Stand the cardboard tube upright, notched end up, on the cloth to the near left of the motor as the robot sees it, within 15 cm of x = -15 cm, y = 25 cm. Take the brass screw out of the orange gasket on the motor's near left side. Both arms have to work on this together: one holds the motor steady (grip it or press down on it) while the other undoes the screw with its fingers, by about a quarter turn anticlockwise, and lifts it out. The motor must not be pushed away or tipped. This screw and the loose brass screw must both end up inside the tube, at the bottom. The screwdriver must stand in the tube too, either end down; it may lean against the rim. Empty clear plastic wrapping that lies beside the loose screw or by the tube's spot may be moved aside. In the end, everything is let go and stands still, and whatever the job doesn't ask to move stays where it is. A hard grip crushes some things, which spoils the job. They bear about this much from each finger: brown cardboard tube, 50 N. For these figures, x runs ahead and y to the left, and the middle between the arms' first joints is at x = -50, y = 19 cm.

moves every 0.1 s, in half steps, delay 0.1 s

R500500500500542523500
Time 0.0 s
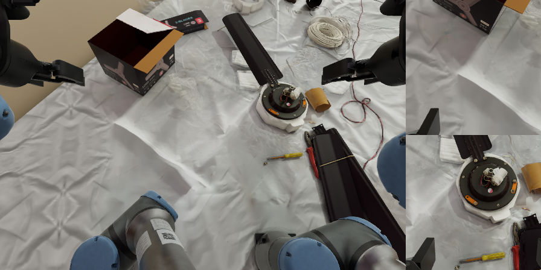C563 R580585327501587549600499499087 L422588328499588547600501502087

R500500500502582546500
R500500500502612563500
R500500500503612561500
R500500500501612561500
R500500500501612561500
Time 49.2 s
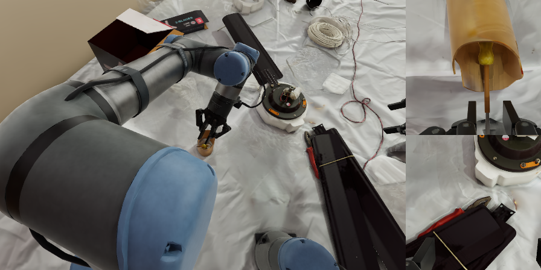C563 R636625326457587525550500587087 L501655323462577450580500440026

L514368521500500500540
L516370522500500500540
L511418513500500500534
L504468505500500500520
L499502498498500501507
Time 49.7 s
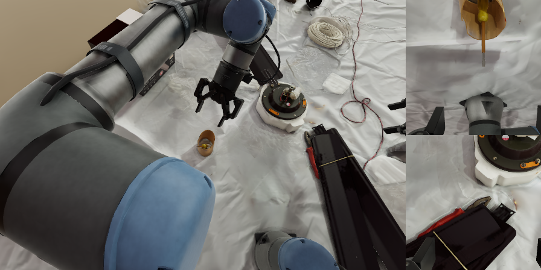C563 R636625326457587525550500587087 L504631327462578450580500440083

hold
hold
hold
hold
hold
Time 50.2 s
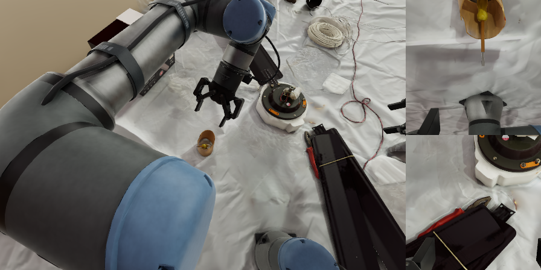C563 R636625326457587525550500587087 L504631327462577450580500440087

hold
hold
hold
hold
hold
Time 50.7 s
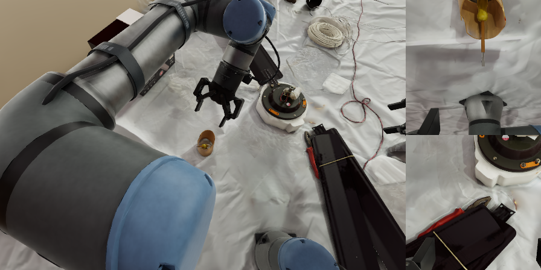C563 R636625326457587525550500587087 L504631327462577450580500440087

hold
hold
hold
hold
hold
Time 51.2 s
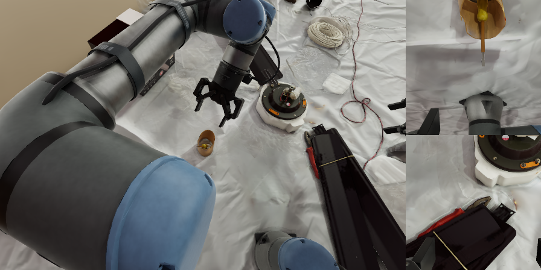C563 R636625326457587525550500587087 L504631327462577450580500440087

done
